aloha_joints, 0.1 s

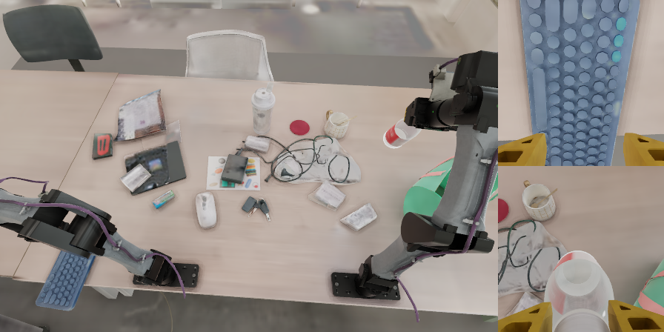R joints -9 97 137 -91 0 -3, 345 -365 404, 62 -10 -78, -12 -99 3, 28. L joints 78 102 85 -76 2 79, 70 618 131, 3 -5 -100, -2 -100 5, 42. Camera -139 36 912, 53 3 -85, 6 -100 0
[1.362, 1.780, 1.491, -1.326, 0.038, 1.382, 0.45, -0.161, 1.690, 2.399, -1.595, -0.006, -0.045, 0.30]

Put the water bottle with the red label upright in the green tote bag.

[1.362, 1.780, 1.491, -1.326, 0.038, 1.382, 0.45, -0.262, 1.729, 2.491, -1.629, 0.001, -0.055, 0.05]
